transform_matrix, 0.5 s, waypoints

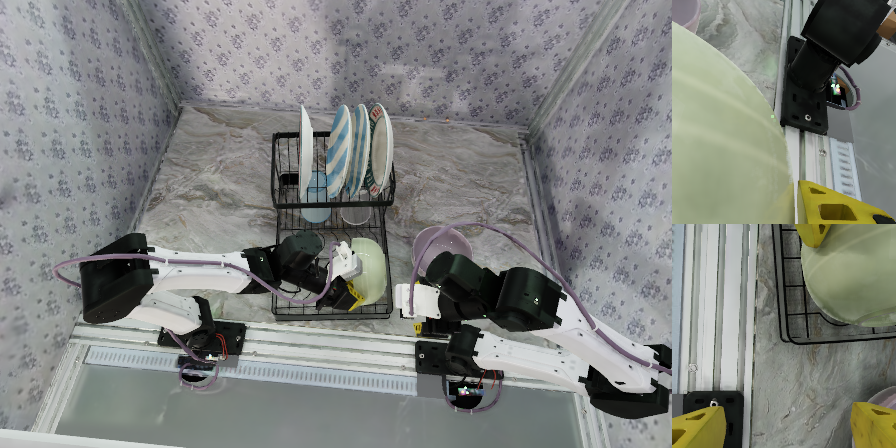R 49 -172 203, 15 44 -88, 98 5 20, 54. L 83 -58 140, -14 -90 -42, -92 -4 39, 8. Camera -195 -22 947, 49 3 -87, 9 -100 1
right matrix: -0.132 0.979 0.154 0.049 0.896 0.052 0.440 -0.172 0.423 0.196 -0.885 0.203; gripper: 0.054
left matrix: 0.368 -0.919 -0.141 0.083 -0.437 -0.037 -0.899 -0.058 0.821 0.393 -0.415 0.140; gripper: 0.008

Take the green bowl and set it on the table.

right matrix: -0.170 0.937 0.304 0.018 0.904 0.026 0.426 -0.122 0.392 0.347 -0.852 0.229
left matrix: 0.399 -0.905 -0.149 0.083 -0.452 -0.053 -0.891 -0.065 0.798 0.422 -0.430 0.172; gripper: 0.000
